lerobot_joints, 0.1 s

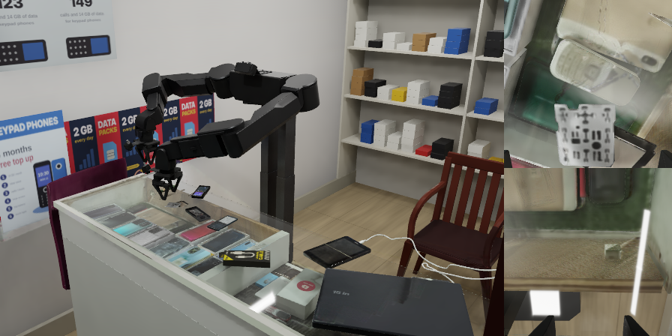R joints -64 70 86 -118 -87 -47 70, 440 -350 101, 0 0 -100, 1 -100 0, 35. L joints 74 1 -102 72 81 8 -74, 534 -107 52, -2 -1 -100, -93 -37 2, 75. Torso joints 0. Base. Camera 1605 1243 772, -71 -62 -34, -66 75 0
{"right_j1.pos": -63.8, "right_j2.pos": 70.2, "right_j3.pos": 85.8, "right_j4.pos": -117.8, "right_j5.pos": -87.3, "right_j6.pos": -47.1, "right_j7.pos": 69.9, "right_grip.pos": 35, "left_j1.pos": 73.7, "left_j2.pos": 1.5, "left_j3.pos": -101.6, "left_j4.pos": 72.3, "left_j5.pos": 80.8, "left_j6.pos": 8.3, "left_j7.pos": -74.2, "left_grip.pos": 75, "t1.pos": 0.0, "forward.pos": 0.0, "left.pos": 0.0, "turn_left.pos": 0.0}

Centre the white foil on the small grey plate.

{"right_j1.pos": -63.8, "right_j2.pos": 70.2, "right_j3.pos": 85.8, "right_j4.pos": -117.8, "right_j5.pos": -87.3, "right_j6.pos": -47.1, "right_j7.pos": 69.9, "right_grip.pos": 36, "left_j1.pos": 73.3, "left_j2.pos": 2.1, "left_j3.pos": -104.5, "left_j4.pos": 70.8, "left_j5.pos": 81.3, "left_j6.pos": 8.1, "left_j7.pos": -71.4, "left_grip.pos": 76, "t1.pos": 0.0, "forward.pos": 0.0, "left.pos": 0.0, "turn_left.pos": 0.0}
